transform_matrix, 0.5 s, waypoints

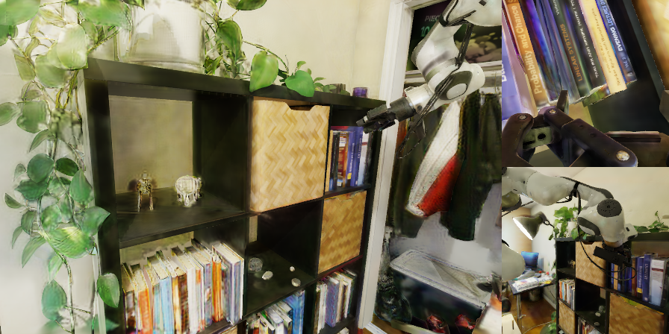R 551 -181 -120, 81 31 -50, -18 94 29, 88. Camera 79 696 -103, 77 -61 -19, -62 -79 3
matrix: -0.559 -0.180 0.810 0.551 0.147 0.939 0.310 -0.181 -0.816 0.293 -0.498 -0.120; gripper: 0.088

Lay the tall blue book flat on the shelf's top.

matrix: -0.309 0.014 0.951 0.524 0.005 1.000 -0.013 -0.319 -0.951 0.001 -0.309 -0.106
